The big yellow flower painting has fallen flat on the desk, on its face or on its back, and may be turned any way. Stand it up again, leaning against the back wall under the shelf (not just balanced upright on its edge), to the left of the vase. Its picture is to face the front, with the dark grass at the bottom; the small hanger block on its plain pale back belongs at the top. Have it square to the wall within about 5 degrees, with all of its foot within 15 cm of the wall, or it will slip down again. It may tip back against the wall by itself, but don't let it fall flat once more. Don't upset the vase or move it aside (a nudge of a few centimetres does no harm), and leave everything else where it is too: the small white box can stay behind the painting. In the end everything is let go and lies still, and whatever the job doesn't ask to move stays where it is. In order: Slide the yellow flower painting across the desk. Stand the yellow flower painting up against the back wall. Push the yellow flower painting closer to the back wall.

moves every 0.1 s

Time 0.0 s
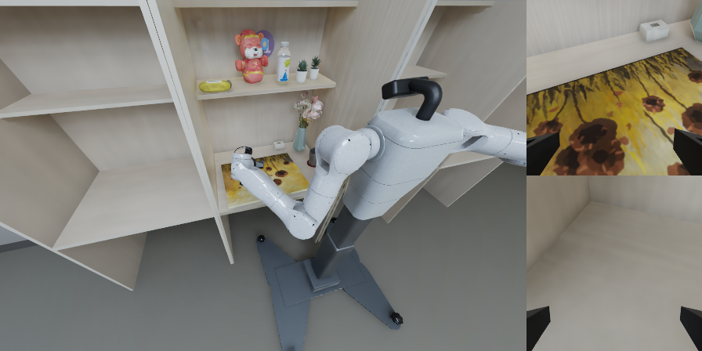C544 R684654484452559565581501559089e727585371 L484651433510560580599501487090e537639336

L501504496500501505460
L503509492501501509460
L504512490501501510466
L503511491500501508485e508493475
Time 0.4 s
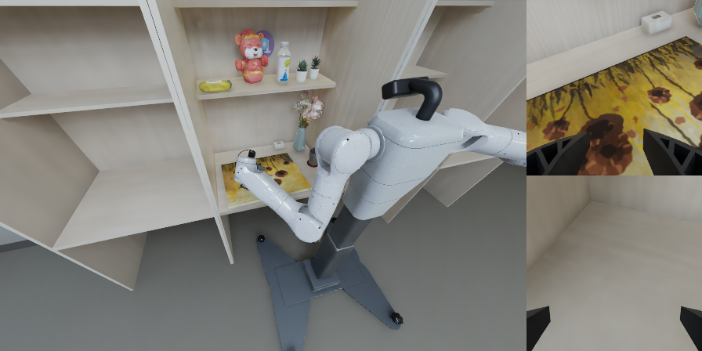C544 R684654484452559565581501559089e727585371 L485654431504559581598513485045e542640333

L503510491500500508494e507490472
L505513488499502510500
L507514488500502510500
L505512490500501508500
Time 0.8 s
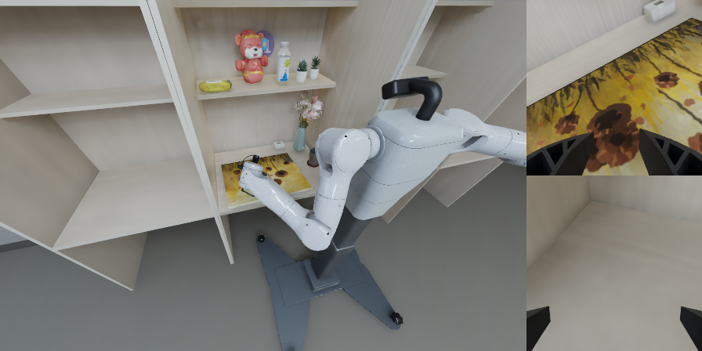C544 R684654484452559565581501559089e727585371 L486658428497558581595527484042e547637325

L505511491500501507500
L504511491500501509500
L505512489500501510500
L506511490501501508500
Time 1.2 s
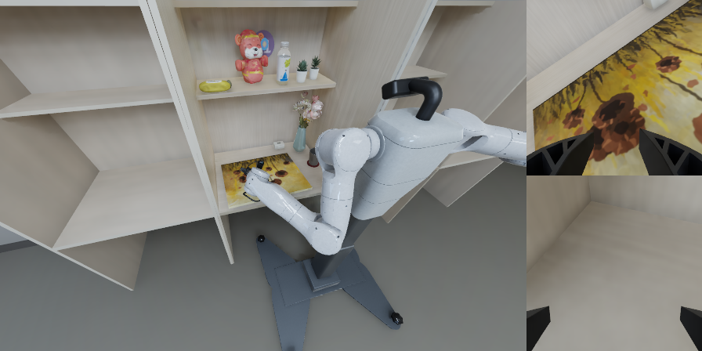C544 R684654484452559565581501559089e727585371 L487661424491557582590540482042e554636321

L506511490501501507500
L505511489500501508500
L505511489500501509500
L505510490501501509500
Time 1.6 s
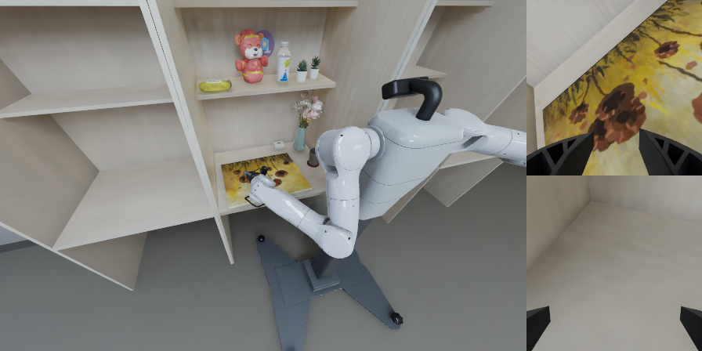C544 R684654484452559565581501559089e727585371 L488665421485554583583552482042e562634318

L506510489501501508500
L506511488501501508500
L506511487501501508500
L506511487501501508500
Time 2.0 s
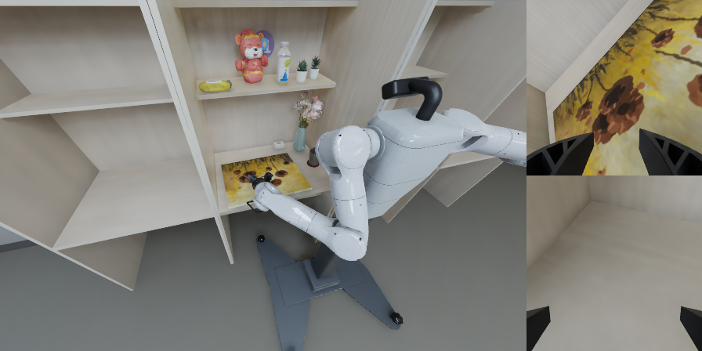C544 R684654484452559565581501559089e727585371 L490668417480549585575563481042e569631315

L506511487501501508500
L506511487501501508500
L506511486501501508500
L506510486501501508500
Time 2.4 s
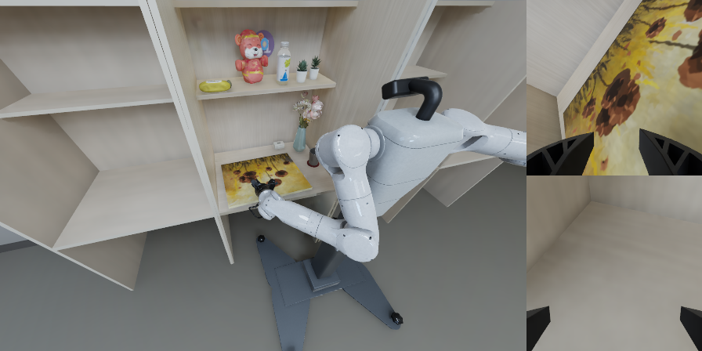C544 R684654484452559565581501559089e727585371 L492671412475544586566573482042e575628314

L505508490500501505500
L505508491500501505500
L504508490501501507500
L506511487502501507500e506492493
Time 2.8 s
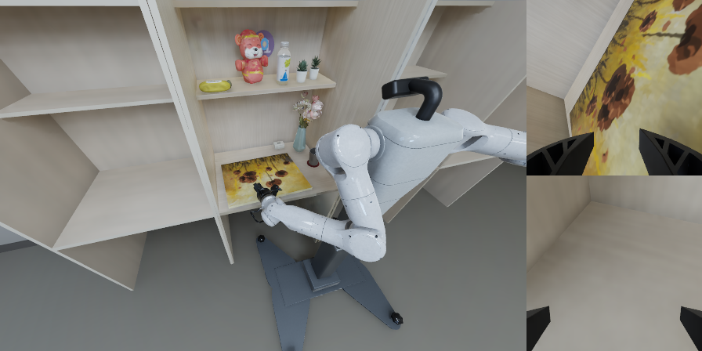C544 R684654484452559565581501559089e727585371 L493674408472539588558580482042e579626313

L506511488502502508500e504491492
L505509491500502505500
L504508492501501505500
L504509492502502508500
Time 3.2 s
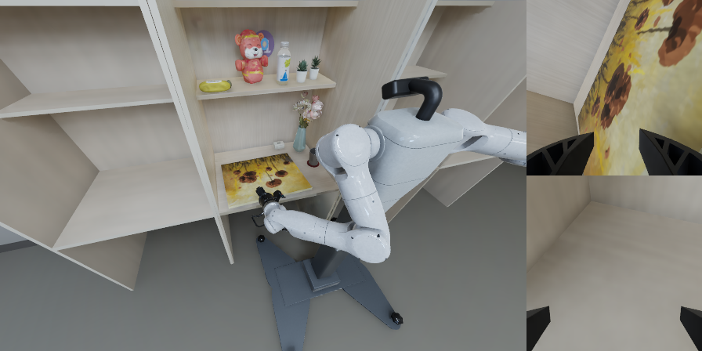C544 R684654484452559565581501559089e727585371 L495677405471534589548586483042e580624311

L505513489502502508500e498495494
L504510491502501508500e494493490
L506513491501503508500
L506513492502503509500
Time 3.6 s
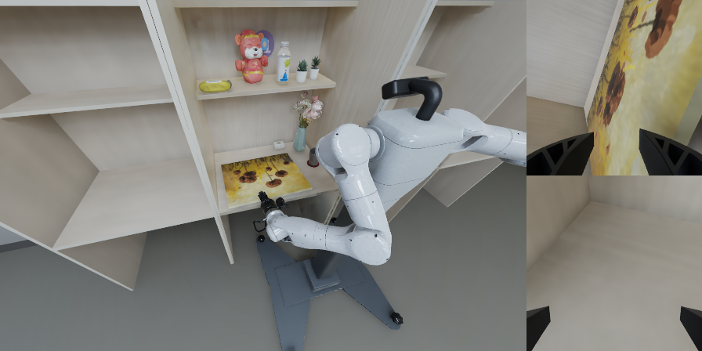C544 R684654484452559565581501559089e727585371 L497681401470527591536592485042e579623309

L504513493502502508500
L504511496502502507500e488499494
L503510498502502507500e485498492
L505511497501503507500
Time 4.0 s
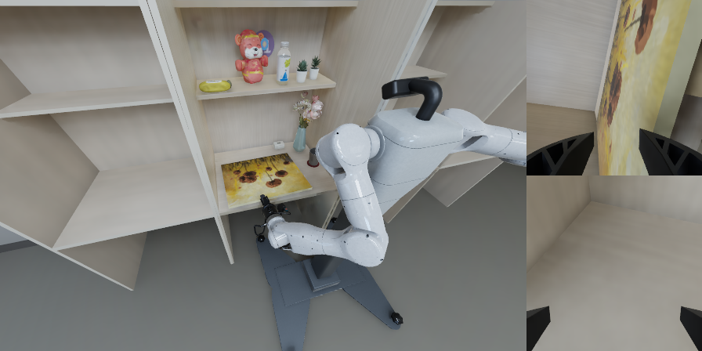C544 R684654484452559565581501559089e727585371 L498684400469520593525596487042e575624308

L504510497502502506500
L502509499502502505500
L502508500501501504500
L502506500501501504500
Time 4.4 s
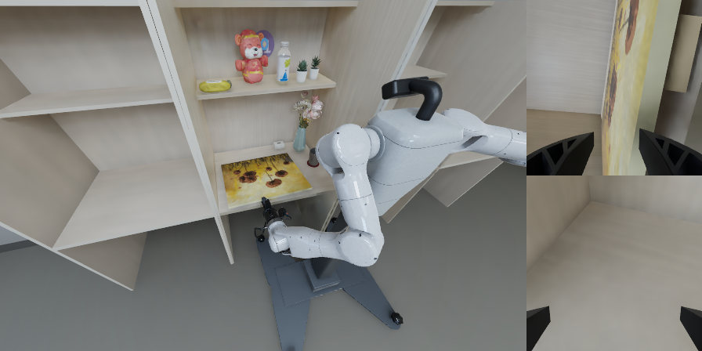C544 R684654484452559565581501559089e727585371 L499688399470516594517598489042e573625309

L502505500501501503500
L501505499501501503500
L501504500501501504500
L502505500501501504500
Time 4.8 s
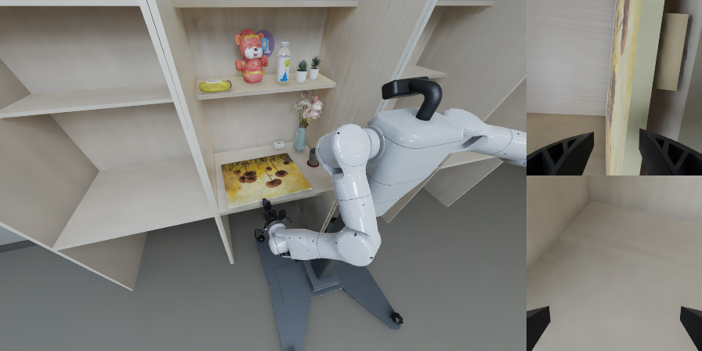C544 R684654484452559565581501559089e727585371 L499689398470513594512599490042e571626310

L502505500501502503500
L501505500501502503500
L500505500501501503500
L502505500501501503500
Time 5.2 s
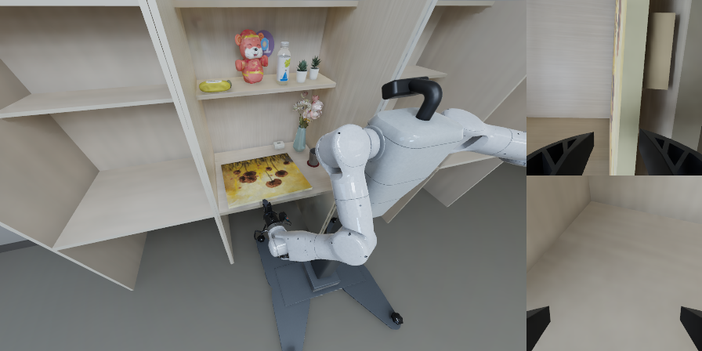C544 R684654484452559565581501559089e727585371 L500691398471510595507599492042e568627310

L502505500501501504500
L501505500501501504500
L502505501501501503500
L501503501
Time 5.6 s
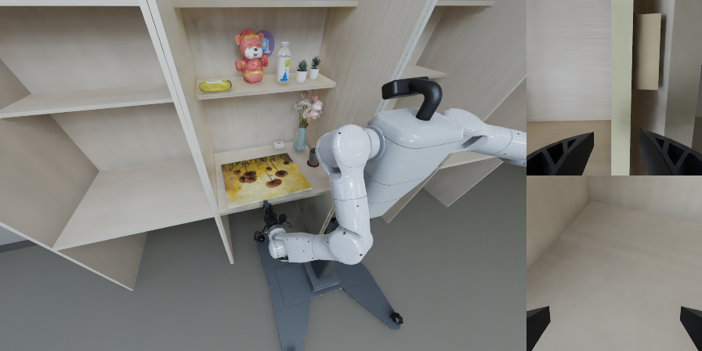C544 R684654484452559565581501559089e727585371 L500693398472507596502600493042e567628311

hold
hold
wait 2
L499500506
L497500511
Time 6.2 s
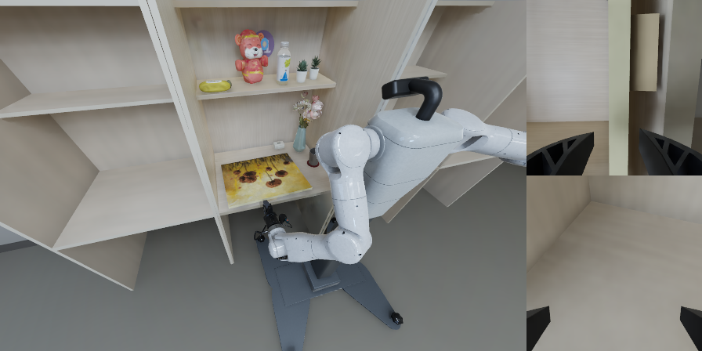C544 R684654484452559565581501559089e727585371 L500693399472508596502600493042e566629312

L497500514
L497499513
L497499512
L496499510
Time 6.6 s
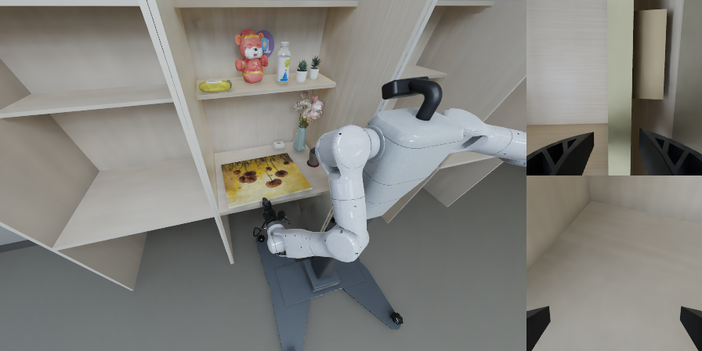C544 R684654484452559565581501559089e727585371 L499693404472508596502600493042e565631314

L497499509
L497499509
L498500508
L498499507
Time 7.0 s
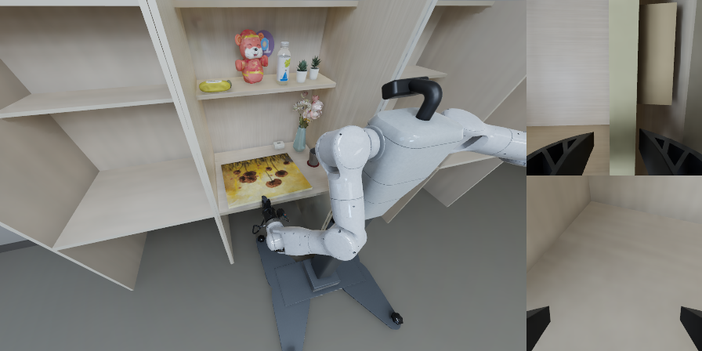C544 R684654484452559565581501559089e727585371 L498693407472507596502600493042e565632315

L498500506
L498500505
L498500505
L498500505
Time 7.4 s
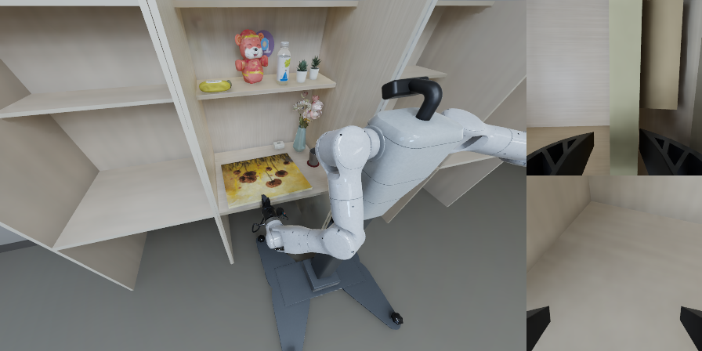C544 R684654484452559565581501559089e727585371 L497693409472507596502600493042e564633316

L498500505
L499500505
L499500505
L498500505
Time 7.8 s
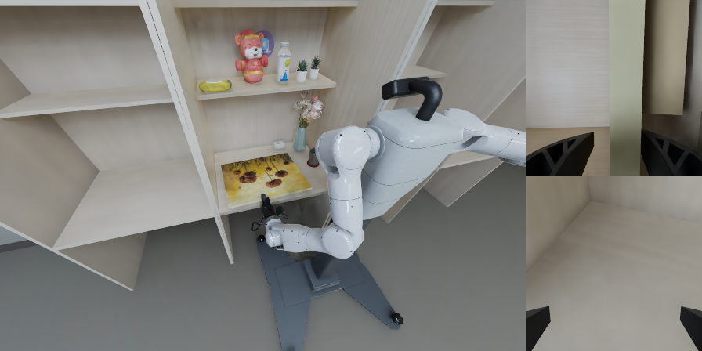C544 R684654484452559565581501559089e727585371 L497694411472507596502600493042e564633317

L498500505
L498500504
L499500504
L499500504
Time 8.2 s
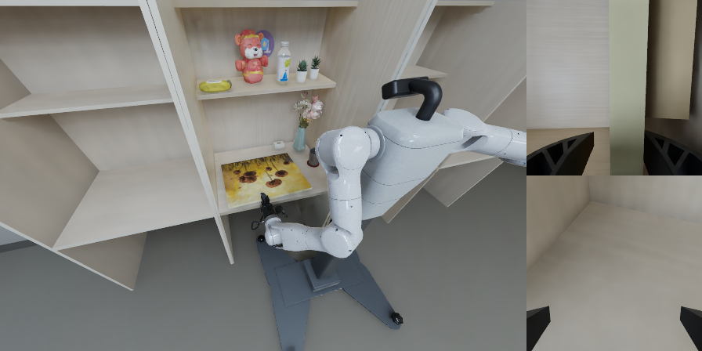C544 R684654484452559565581501559089e727585371 L496694412472507596502600493042e564634318

L499500503
hold
hold
hold
hold
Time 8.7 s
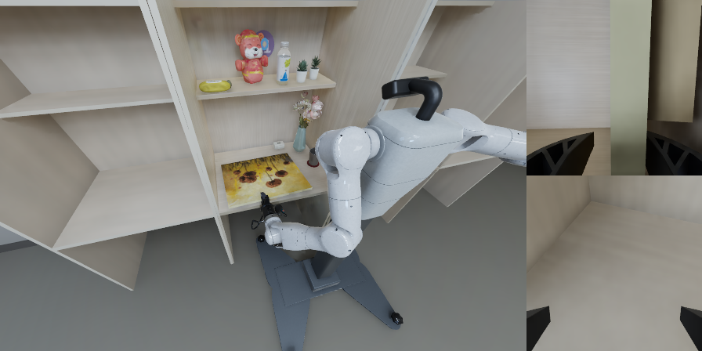C544 R684654484452559565581501559089e727585371 L496693413472507596502600493042e564634318

L500500500500500500460
L500500500500500500460
L500500500500500500472
L499498500501500500484
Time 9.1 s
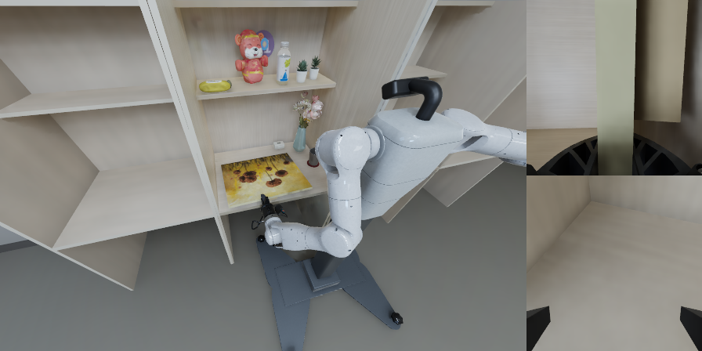C544 R684654484452559565581501559089e727585371 L496694413472508596502600493016e564634318

L500498500501500500484
L500498500501500500484
L501498495
L503498489
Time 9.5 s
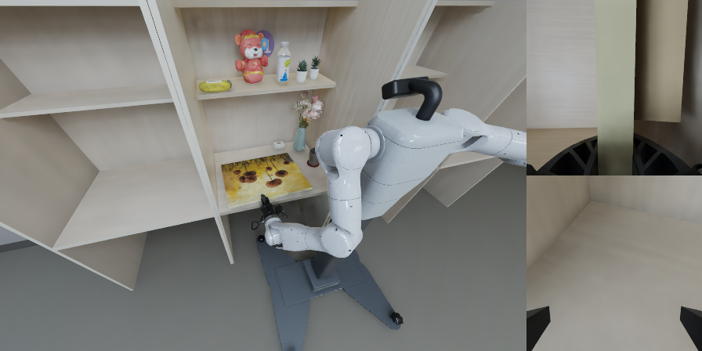C544 R684654484452559565581501559089e727585371 L497694412472507596502600493016e564634318

L504499485
L504499485
L504499485
L503498487
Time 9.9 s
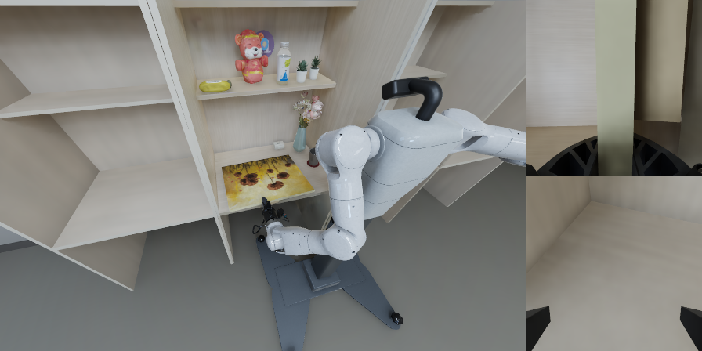C544 R684654484452559565581501559089e727585371 L499694406472507596503600493016e565632315

L503500487
L503500486
L503501486501500501490
L502501487
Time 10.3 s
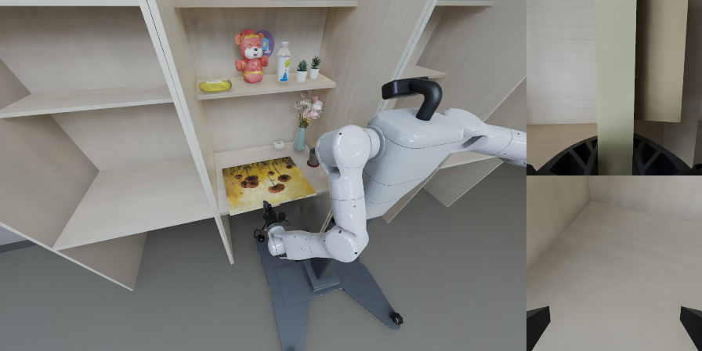C544 R684654484452559565581501559089e727585371 L500695401472507596502600494016e565630313

L502501489
L503501490
L503501491501500500490
L502503493502500501490
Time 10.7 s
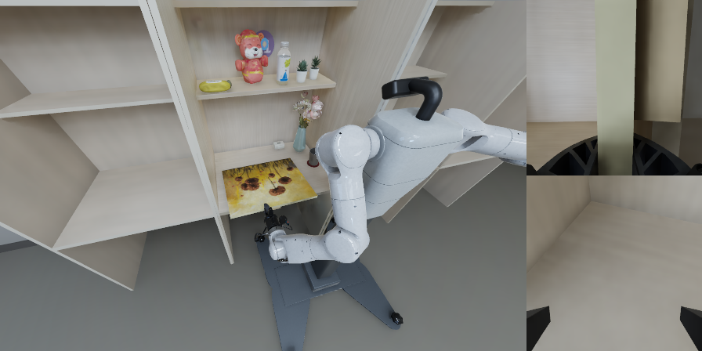C544 R684654484452559565581501559089e727585371 L501696397472506596502600494016e565630313

L501504495
L500504498
L500503498502500500490
L501503497
